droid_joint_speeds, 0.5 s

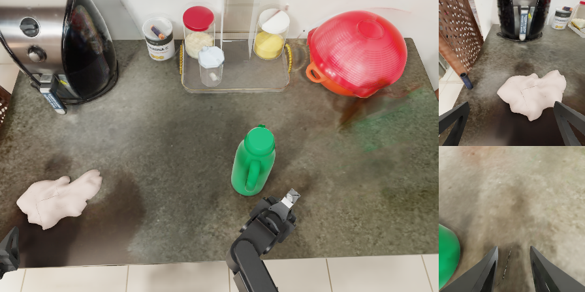R joints -28 35 37 -80 -53 -68 29, 510 -439 36, 55 -55 -63, -71 -70 -1, 37. L joints -2 -6 2 114 6 1 -43, 443 238 134, 93 1 -36, 1 -100 1, 99. Camera 304 -241 839, 44 -4 -90, -3 -100 3

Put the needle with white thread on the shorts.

[0.02, -0.05, -0.02, 0.05, 0.00, 0.02, -0.06, 0.63, 0.00, 0.00, 0.00, 0.00, 0.00, 0.00, 0.00, 0.01]
